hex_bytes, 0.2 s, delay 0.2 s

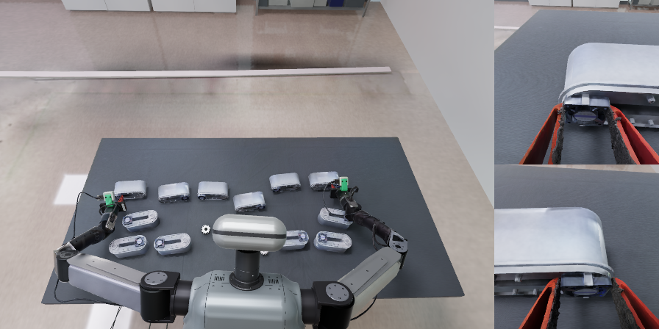R 488 1244 722, 0 51 86, 100 -5 3, 38. L -607 1249 645, -13 41 90, 99 2 14, 38. Camera 1303, 2 82 57, 100 -2 0

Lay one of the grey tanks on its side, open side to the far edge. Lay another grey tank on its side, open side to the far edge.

7E280C8137F481A827FFF7DB8098128038007F8FFF
